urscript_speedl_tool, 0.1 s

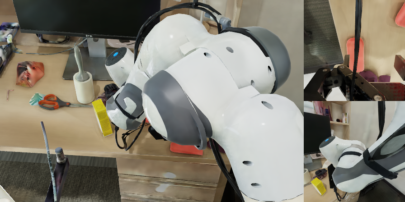R 54 858 728, 43 90 5, 16 -14 98, 72. Camera 936, 0 71 70, 100 0 0

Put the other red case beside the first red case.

speedl(in_tool([0.158, 0.145, -0.035, 0.53, 0.50, 0.59]), a=5)
rq_move(48)
